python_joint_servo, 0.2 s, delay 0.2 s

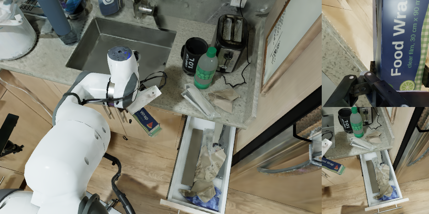R joints 8 17 9 -110 -3 126 -50, 589 173 108, 0 0 -100, -92 39 0, 65. Camera 274 -125 942, 39 20 -90, 46 -89 0
arm.servo_j([0.139, 0.293, 0.155, -1.918, -0.059, 2.196, -0.867])
arm.gripper.move(0.065)

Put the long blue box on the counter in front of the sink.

arm.servo_j([0.238, 0.589, 0.224, -1.483, -0.165, 2.068, -1.075])
arm.gripper.move(0.025)
